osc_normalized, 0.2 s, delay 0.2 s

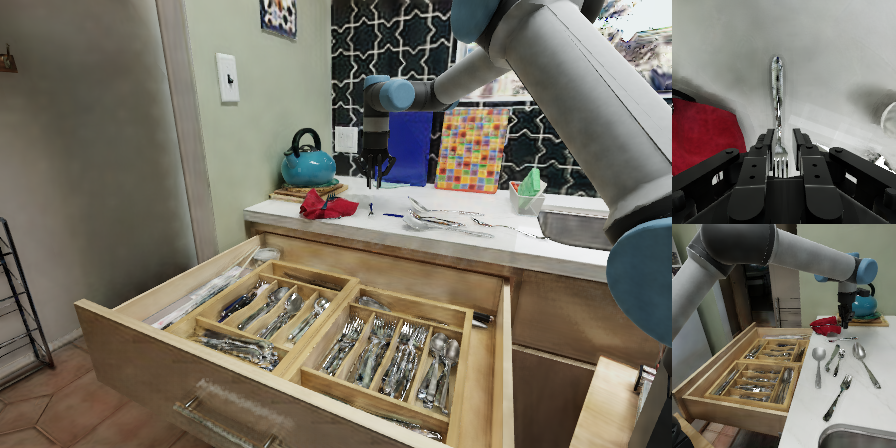R 754 -261 90, 0 0 -100, -77 -64 0, 17. Camera 131 525 301, 67 -67 -33, -71 -71 -1

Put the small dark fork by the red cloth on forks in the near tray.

[0.004, 0.001, -0.035, 0.000, 0.001, 0.007, 0.60]
